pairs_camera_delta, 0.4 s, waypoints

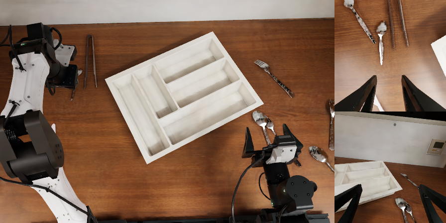R 263 50 732, -7 -90 44, 99 -11 -7, 94. L -311 -91 876, 1 18 98, 100 8 -3, 42. Camera 894, 0 -37 -93

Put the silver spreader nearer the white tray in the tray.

L: position x=-22 y=-29 z=+25 rotation rx=-7.1 ry=-1.3 rz=+1.1 grip=-1
